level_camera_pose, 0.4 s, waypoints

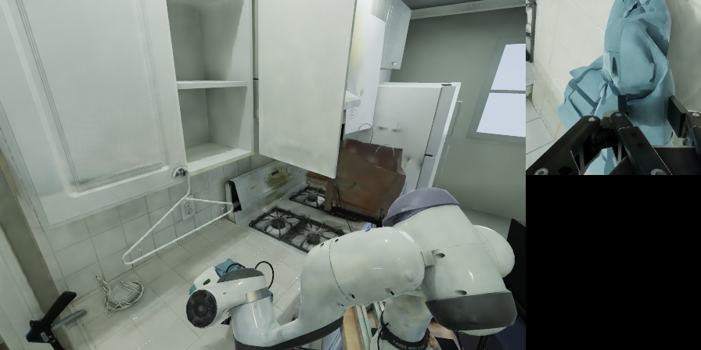R -94 677 590, 8 71 70, -10 71 -70, 41. Camera 777, 0 38 92, 100 0 0
R476669398508571570490571430041

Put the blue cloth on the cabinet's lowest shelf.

R489638392542559569473581447002
